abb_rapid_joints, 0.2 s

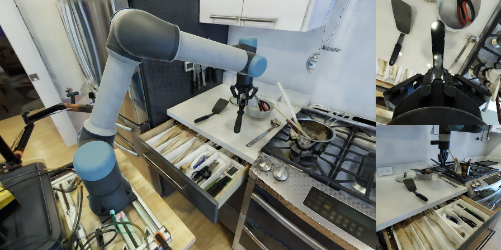R joints -197 -60 79 -112 -92 -42, 704 -84 189, 4 -5 -100, 41 -91 6, 25. Camera -62 -504 641, 55 60 -58, 72 -69 -3
MoveAbsJ [-197.0,-59.7,78.6,-111.6,-91.8,-41.5], vmax, fine, tool0;
g_MoveTo 24.9;

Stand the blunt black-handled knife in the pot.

MoveAbsJ [-201.6,-65.2,81.5,-116.3,-85.6,-43.0], vmax, fine, tool0;
g_MoveTo 0.0;
